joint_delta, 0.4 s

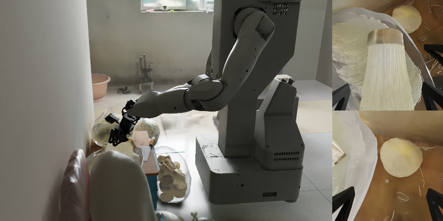R joints -17 -3 23 61 -18 -30 8, 686 18 85, 61 44 -66, 39 -89 -23, 89. L joints 45 42 -72 -82 80 43 -19, 649 168 171, 39 -23 -89, -39 -92 6, 89. Camera 552 1806 921, -8 -94 -34, -100 9 0

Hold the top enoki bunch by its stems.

R499502497503500499494500 L503500500499504499495500
